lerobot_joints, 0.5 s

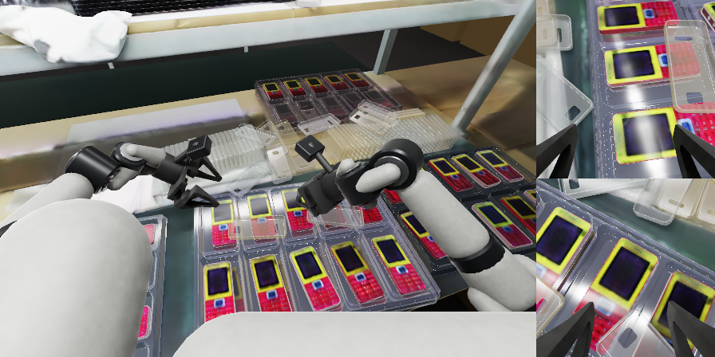R joints -5 32 -26 -140 46 80 19, 453 -33 86, 47 37 -80, 65 -76 3, 58. L joints 2 61 2 -121 18 13 -76, 466 180 85, 4 -76 -65, -100 -4 0, 75. Torso joints 562. Base. Camera 65 59 535, 70 0 -72, 0 -100 0
{"right_j1.pos": -5.3, "right_j2.pos": 31.9, "right_j3.pos": -26.1, "right_j4.pos": -140.1, "right_j5.pos": 45.5, "right_j6.pos": 80.0, "right_j7.pos": 19.0, "right_grip.pos": 64, "left_j1.pos": 2.4, "left_j2.pos": 61.3, "left_j3.pos": 2.1, "left_j4.pos": -121.0, "left_j5.pos": 17.9, "left_j6.pos": 12.9, "left_j7.pos": -75.7, "left_grip.pos": 83, "t1.pos": 561.8, "forward.pos": 0.0, "left.pos": 0.0, "turn_left.pos": 0.0}

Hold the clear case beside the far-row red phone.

{"right_j1.pos": 13.1, "right_j2.pos": 24.8, "right_j3.pos": -17.8, "right_j4.pos": -149.0, "right_j5.pos": 33.8, "right_j6.pos": 86.4, "right_j7.pos": 19.1, "right_grip.pos": 68, "left_j1.pos": 2.4, "left_j2.pos": 58.7, "left_j3.pos": -0.5, "left_j4.pos": -117.4, "left_j5.pos": 14.4, "left_j6.pos": 9.5, "left_j7.pos": -75.2, "left_grip.pos": 83, "t1.pos": 588.1, "forward.pos": -0.1, "left.pos": -0.1, "turn_left.pos": 0.0}
